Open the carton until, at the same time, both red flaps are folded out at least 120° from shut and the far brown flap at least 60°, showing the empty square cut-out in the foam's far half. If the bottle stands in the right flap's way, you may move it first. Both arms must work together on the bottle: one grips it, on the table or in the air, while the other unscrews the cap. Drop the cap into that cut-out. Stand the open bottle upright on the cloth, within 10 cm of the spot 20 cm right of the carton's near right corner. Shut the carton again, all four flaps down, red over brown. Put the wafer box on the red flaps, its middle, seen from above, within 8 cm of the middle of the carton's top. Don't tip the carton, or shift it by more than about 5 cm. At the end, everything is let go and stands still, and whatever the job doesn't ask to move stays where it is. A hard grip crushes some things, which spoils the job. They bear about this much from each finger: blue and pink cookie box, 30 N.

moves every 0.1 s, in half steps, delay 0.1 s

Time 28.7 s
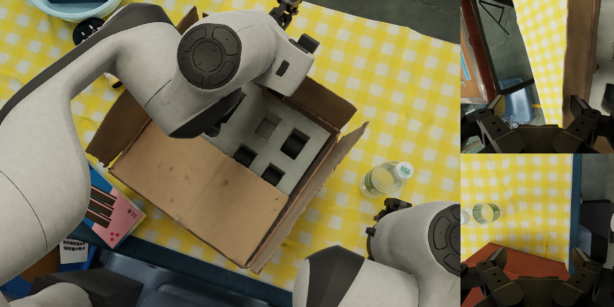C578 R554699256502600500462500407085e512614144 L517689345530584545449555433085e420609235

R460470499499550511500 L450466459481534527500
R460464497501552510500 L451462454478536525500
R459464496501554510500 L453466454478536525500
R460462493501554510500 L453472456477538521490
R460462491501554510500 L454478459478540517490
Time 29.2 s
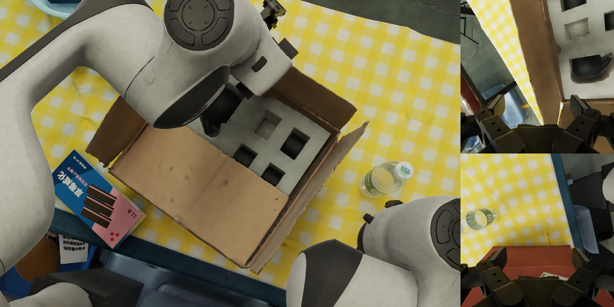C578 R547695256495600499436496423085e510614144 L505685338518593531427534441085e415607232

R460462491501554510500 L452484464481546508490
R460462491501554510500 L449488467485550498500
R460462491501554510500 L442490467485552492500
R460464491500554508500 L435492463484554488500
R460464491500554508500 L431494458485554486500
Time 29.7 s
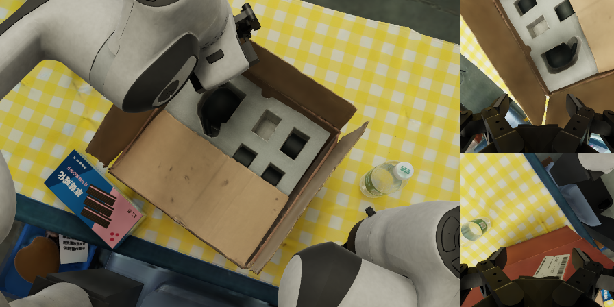C578 R541690256489599501415491448085e506616143 L493682335517597517410522462075e409607229

R460464491500554508500 L431494458485554486500
R460464491501554510500 L432494455487552485500
R460462491501554510500 L435492457487552483500
R458462494501554510500 L439492458487554483500
R455460497501554510500 L440492460487554483500
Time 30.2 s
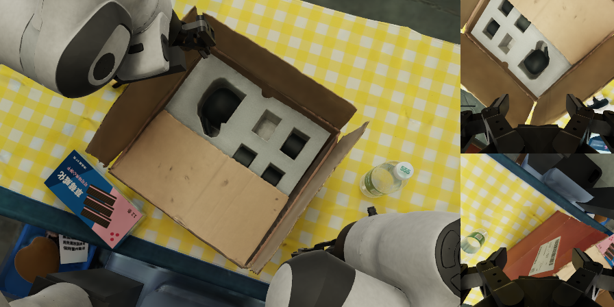C578 R534685256484599505403485479085e502619140 L477682331522597503403522491075e401607226

R459464504500554508500 L440490461487554483500
R463468509500554508500 L443490463487552483500
R472476519500554508490 L445488464487552483500
R478482525501554510490 L447486468488552481500
R488490535500554515491 L472486475490540482500
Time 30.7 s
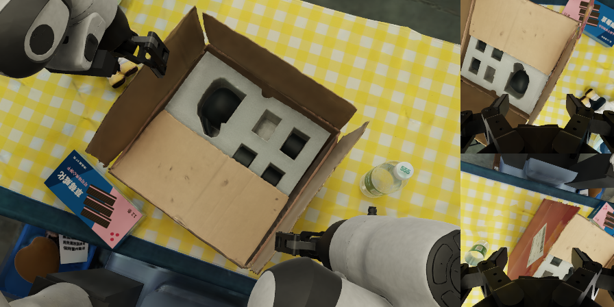C578 R527681258480597511403479511080e497621139 L460683325523596487405525520075e395607224

R497494545501552518500 L495488485495526483500
R507502567499550519500 L520510490498514486500
R514510588500548521500 L531530491498508488500
R513514584497536518500 L533536490498506488500
R510516570496524514500 L534556494498504488500
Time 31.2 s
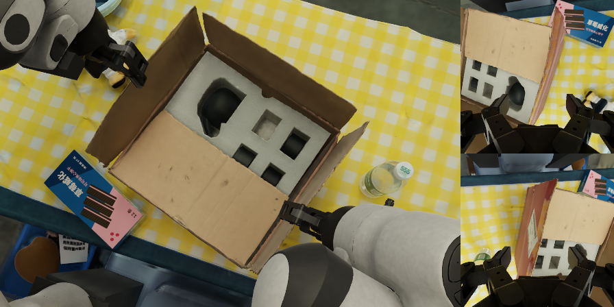C578 R527680265476595519413470540075e494620143 L454684323523595481409528532075e394607224

R505512553497514511500 L533568499498502488500
R501530537498510509500 L530554502498502488500
R496550528499506504500 L528536504500502487500
R494570521 L527516507501502489500
R493586517 L528504508501502489500
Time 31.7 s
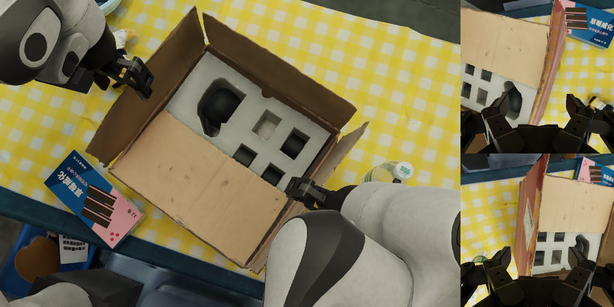C578 R528685272473594519418467546075e496616150 L455693321523595480410529532075e394607225

R493568512 L528500508501502489500
R497542511 L528500508501502489500
R497518511 L523502508502500491500
R498506513 L516504506
R496504514505498503460 L509504503499500496460
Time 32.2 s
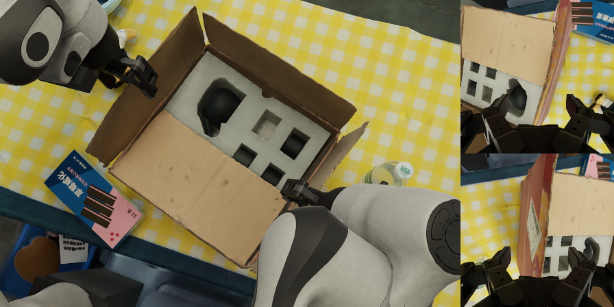C578 R528694272473595518419468549075e497615152 L458693322527594480411532533075e395607225

R496504514505498503460 L504502501499500498460
R497506509503498503460 L500500500500500500460
R498506507501498502475 L498498501500500500473
R499506504501500502489 L498498501500500500487
R499504502
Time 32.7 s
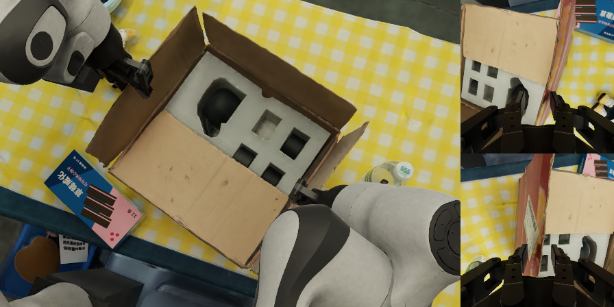C578 R527695273472594520419466548032e497615153 L459694322528594480412533533033e396607226

hold
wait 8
R508500493 L491498505
R517502487 L483500511
R538506472 L463506524
R557510460 L446512535
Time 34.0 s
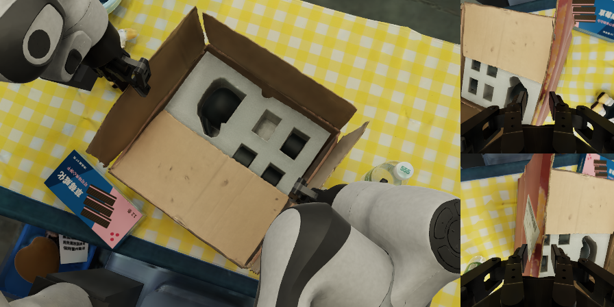C578 R527696273471594520419465548032e498615153 L458694323528594480412533533032e395607226

R576518446 L432526545
R582526440 L427534549
R567522445 L445532539
R558522449498498494500 L458534533
R549522454498498492500 L469532530
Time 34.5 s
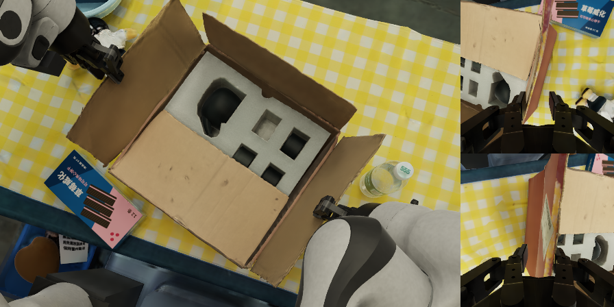C578 R538700267469593521421463548032e498614153 L445697330529594481412534533032e397607229

R546520459498498492500 L474532526
R541518463498500492500 L476528524
R538516466498500492500 L480526523
R533514469498500494500 L485524519
R529512472498498494500 L486522517
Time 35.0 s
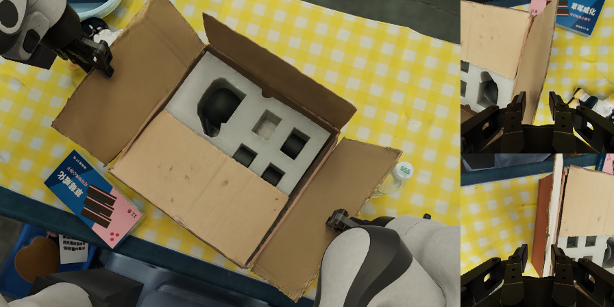C578 R543704263470593520420463548032e498614154 L440702334528594480412533533032e400607233

R527510473498498494500 L488522516
R528510475498498494500 L490520516
R528510475498500494500 L490520516
R528510475496500495500 L492518515
R523506479496498495500 L493514512
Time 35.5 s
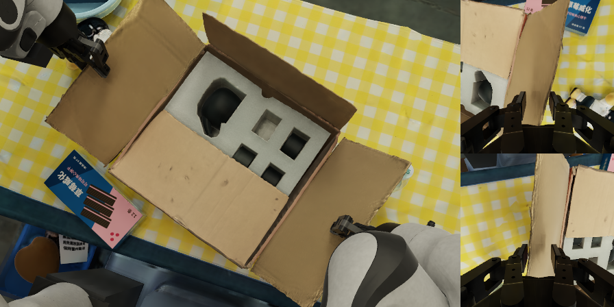C578 R545707261470593521420463548032e499614154 L438705335528594480412533533032e402608234

R520502482496498495500 L497512509
R518500484 L498508509
R518498484 L500506508
R516498485 L500506508
R516498485 L500506506
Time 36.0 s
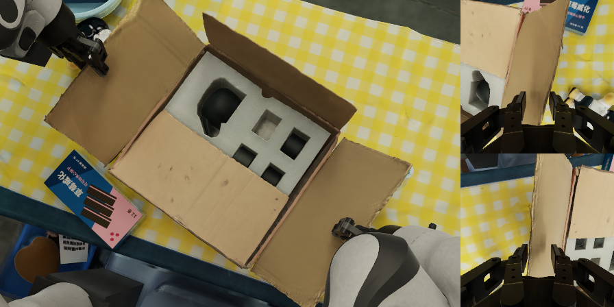C578 R546708260470593520420464548032e498614154 L437705336528594480412533533032e403608235

R513498488 L500506506
R508496491 L501506504
R503496495 L501504502
R499496496
R497496497
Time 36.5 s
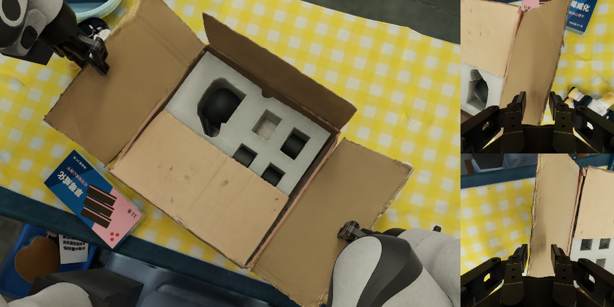C578 R548708259472594519419466548032e498614154 L437706337527594480411533533032e404608236

R498496499
R498496499
R498496499
R498496499
hold
hold
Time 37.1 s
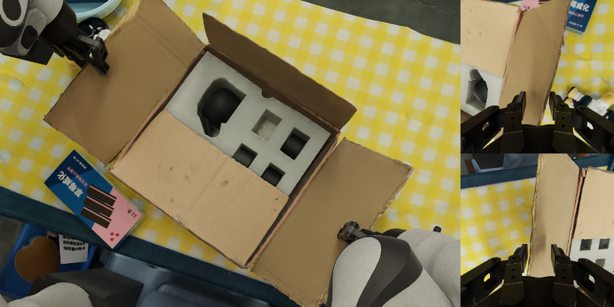C578 R548707259472594519419466548032e498614154 L437707337527594480411533533032e404608236

hold
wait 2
R484484511 L517480487
R469466522 L532462476
R450452536 L551448462
R435444547 L560438451
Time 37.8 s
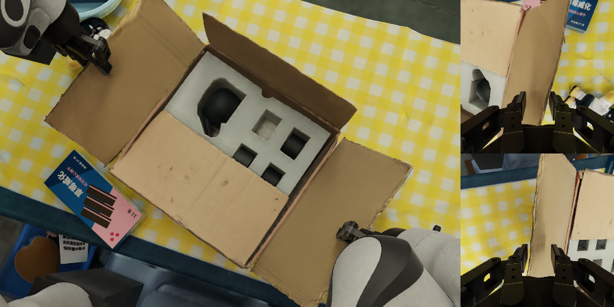C578 R547705259471594519418466547032e498615153 L440705337528594480412533534032e404608235

R424448554 L561442440
R420456555 L556450437
R422468555501506504500 L546466438
R426476551501506504500 L538478439498500507500
R436486544502506506500 L527490444498500507500
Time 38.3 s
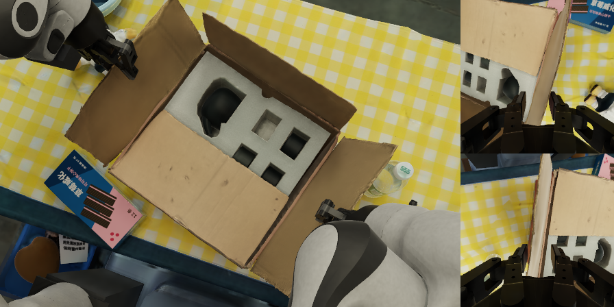C578 R537697267474595518417468546032e497616151 L454695330531593481413536533032e400607230

R443492540502506506500 L521496450498500509500
R451496538502506506500 L508502458498498509500
R453498539502506506500 L502504464500498508500
R460498535502506506500 L492498473500498508523
R468500533502506506500 L485490479500500508523
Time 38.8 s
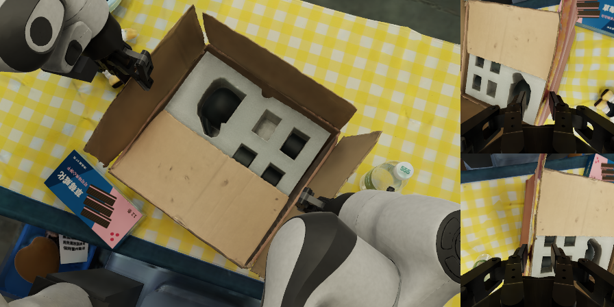C578 R530695270474595518417468546032e496616151 L460693325531593479413536533032e399607228

R481494527502506506523 L481476485502500508522
R487486520502506506523 L478464488500500508510
R494478516500506506521 L474440491500498508500
R497472511500506506509 L473424493500498508500
R500472508500506506500 L470422497501498510500
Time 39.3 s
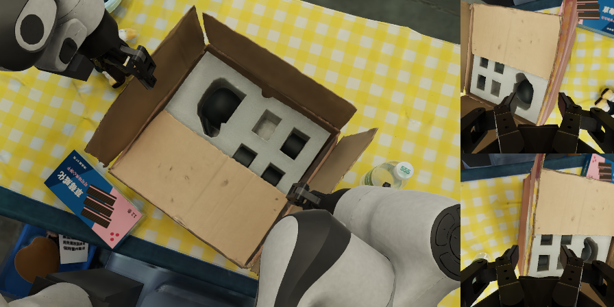C578 R529692271474595519417468546055e496616151 L459688325531593480413537533055e397607226

R502480506499506504500 L472442496499498511500
R503474503499506504500 L475468495499498511500
R503470503 L477490494499498511500
R502464501 L479502492499498511500
R502464501 L479506492499498511500
